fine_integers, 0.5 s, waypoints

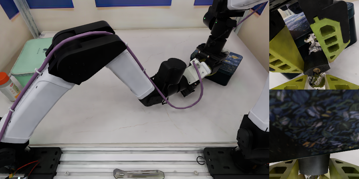R 319 -270 60, -12 13 -98, -79 -62 1, 31. L 301 -244 54, 58 -78 -22, -79 -48 -38, 16. Camera -150 -21 477, 67 2 -74, 1 -100 -3
31893,-26953,5970,-27535,13453,2520,3080,30144,-24421,5448,17581,-13713,17157,1570

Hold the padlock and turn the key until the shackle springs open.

30075,-25605,6315,-27176,13311,3939,0,30716,-24332,6258,13136,-22474,21326,0
